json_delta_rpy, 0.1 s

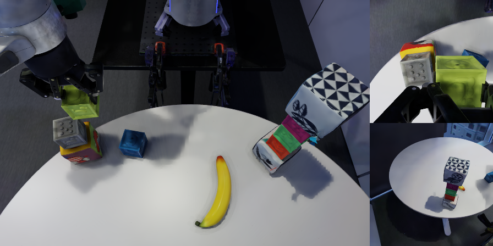R 415 -237 203, 1 -1 -100, -14 99 -1, 49. Camera 673 -19 615, -45 -1 -89, -2 100 0

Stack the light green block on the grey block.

{"arm": {"position": {"x": 4.4, "y": -10.1, "z": 1.6}, "rotation": {"roll": 0.0, "pitch": 0.0, "yaw": 1.6}, "grip": 0.09}}
